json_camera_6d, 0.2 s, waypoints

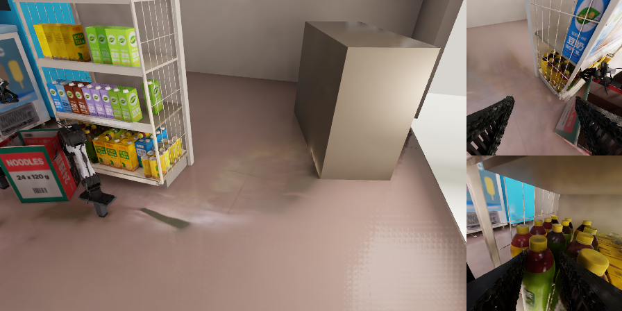R -1037 -148 1822, -19 -54 82, 98 -14 13, 49. L -1387 -365 1747, 71 14 69, 59 42 -69, 93. Camera 1074, 0 -85 -53
{"right": {"position": [-1.037, -0.148, 1.822], "rotation": [-0.043, -0.830, -0.556, 0.982, -0.138, 0.131], "gripper": 0.049}, "left": {"position": [-1.387, -0.365, 1.747], "rotation": [0.390, -0.895, -0.219, 0.588, 0.424, -0.689], "gripper": 0.093}}

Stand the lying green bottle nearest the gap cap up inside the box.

{"right": {"position": [-1.018, -0.160, 1.785], "rotation": [-0.001, -0.806, -0.592, 0.986, -0.099, 0.134], "gripper": 0.049}, "left": {"position": [-1.387, -0.365, 1.748], "rotation": [0.391, -0.894, -0.221, 0.579, 0.425, -0.696], "gripper": 0.094}}
